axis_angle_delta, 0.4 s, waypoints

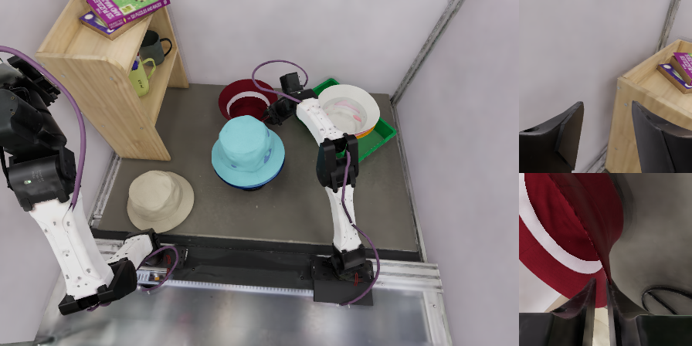R 518 -27 115, 42 40 -81, -57 -58 -58, 10. L 216 451 570, 73 66 19, 66 -75 9, 50. Camera -164 -47 958, 47 3 -88, 7 -100 0

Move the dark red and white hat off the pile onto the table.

right position: -1.1 -0.4 1.9; rotation: 0.34 0.06 0.94 2.5; gripper: 1.5
left position: 0.0 0.0 0.0; rotation: -0.81 -0.53 -0.24 0.1; gripper: 5.0
